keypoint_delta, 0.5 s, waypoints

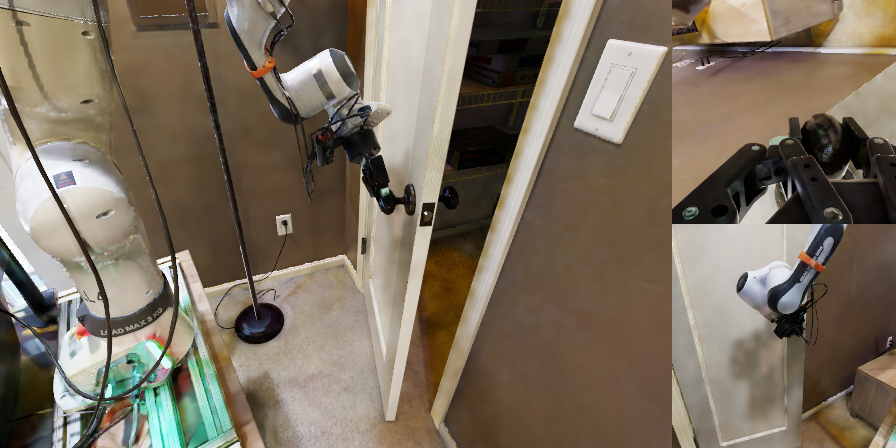R 102 399 613, 36 66 -67, -4 72 69, 36. Camera 1285, -1 59 81, 100 1 0

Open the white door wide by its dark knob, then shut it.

R415482491469572560478510517
